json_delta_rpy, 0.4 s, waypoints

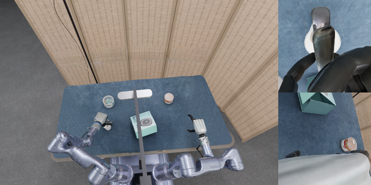R 338 -363 194, 49 58 -65, 81 -4 58, 103, tips -17 67 142, -21 155 144, -31 82 98, -43 82 79, -60 84 69. L 405 293 121, 5 -24 -97, 99 -12 8, 25, tips -1 88 122, 15 110 151, 20 80 98, 33 81 78, 48 86 68. Camera -102 9 1342, 54 0 -84, -4 -100 -2

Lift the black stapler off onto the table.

{"left": {"position": {"x": 21.2, "y": -9.6, "z": 23.9}, "rotation": {"roll": 0.0, "pitch": -0.2, "yaw": 0.0}, "grip": 0.10, "thumb": {"thumb_x": 0.0, "thumb_y": -0.1, "thumb_z": 0.1}, "index": {"index_x": 0.0, "index_y": -0.5, "index_z": -0.2}}}
